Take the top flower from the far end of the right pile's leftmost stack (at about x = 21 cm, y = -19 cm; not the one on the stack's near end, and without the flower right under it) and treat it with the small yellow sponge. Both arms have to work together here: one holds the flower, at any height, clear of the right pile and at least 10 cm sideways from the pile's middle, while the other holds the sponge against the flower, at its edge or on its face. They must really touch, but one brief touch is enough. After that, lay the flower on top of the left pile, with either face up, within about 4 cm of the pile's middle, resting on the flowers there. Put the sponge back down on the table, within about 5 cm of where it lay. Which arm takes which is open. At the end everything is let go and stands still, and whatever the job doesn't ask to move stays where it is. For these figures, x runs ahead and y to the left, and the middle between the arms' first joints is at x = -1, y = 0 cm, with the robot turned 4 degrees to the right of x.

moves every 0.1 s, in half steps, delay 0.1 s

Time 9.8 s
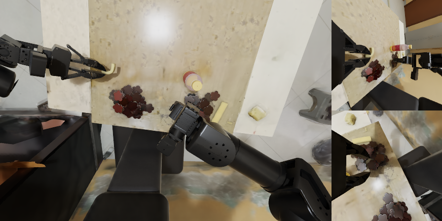C609 R517665196515598485416521551049e577585158 L447650234579553470464500407009e372578185

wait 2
R501510497
R504520495
R509526495
R508526493
R506520494e502492511
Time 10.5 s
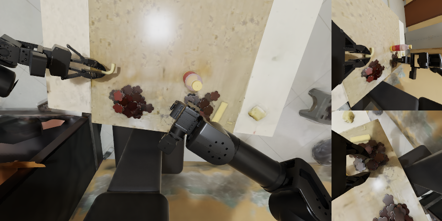C609 R517668196514598485417520551049e577585158 L447650234579553470464500407009e372578185

R503516493e503490512
R506508499
R503504498
R503502501499500498495
R503502501499500498495
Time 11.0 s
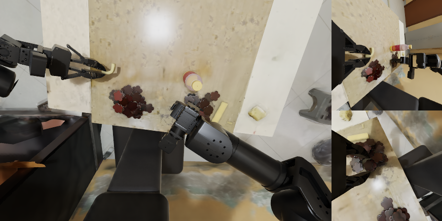C609 R518671194515598485416520551048e578584159 L447650234579553470464500407009e372578185

R500500500500498500492
R500500500500498500492
R500500500500500500492
R500500500500500500492
R500500500500500500495
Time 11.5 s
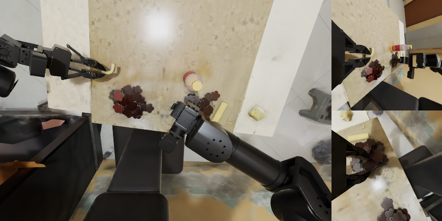C609 R518671195515598485416521551041e578584159 L447650234579553470464500407009e372578185

R500500500500500500495
R498486504500500500506
R496470505
R493462509
R493462509
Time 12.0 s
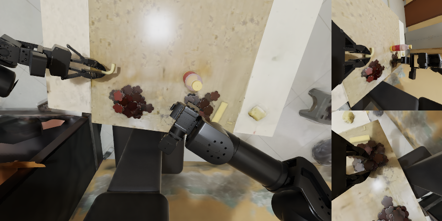C609 R517667195515598484416521550040e578583160 L447650234579553470464500407009e372578185

R494478506
R498492504e504488511
Re503490510
hold
hold
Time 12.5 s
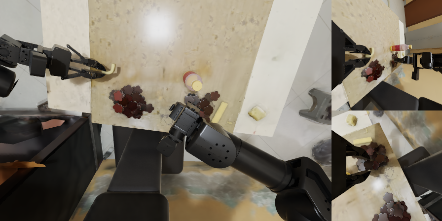C609 R517664196515598485416521551040e579582161 L447650234579553470464500407009e372578185

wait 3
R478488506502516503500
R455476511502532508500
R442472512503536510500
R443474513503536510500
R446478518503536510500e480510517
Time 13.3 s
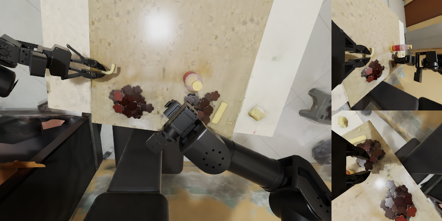C609 R508659198507599484429516568040e576585162 L447650234579553470464500407009e372578185

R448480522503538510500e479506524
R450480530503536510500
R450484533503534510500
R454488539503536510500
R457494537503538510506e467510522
